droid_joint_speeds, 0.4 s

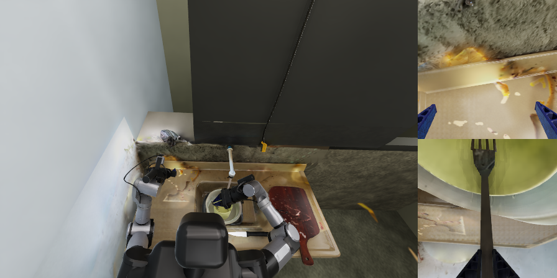R joints -41 -54 22 -100 -100 78 27, 361 -92 104, -2 67 -74, -99 -11 -7, 13. L joints -42 22 10 -120 20 99 83, 537 221 225, 81 -11 -57, -14 -99 -2, 103. Camera -48 -28 1138, 68 -2 -73, 1 -100 3

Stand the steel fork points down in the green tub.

[0.11, 0.12, -0.02, 0.31, -0.09, 0.00, -0.35, 0.73, 0.00, 0.00, 0.00, 0.00, 0.00, 0.00, 0.00, 0.00]
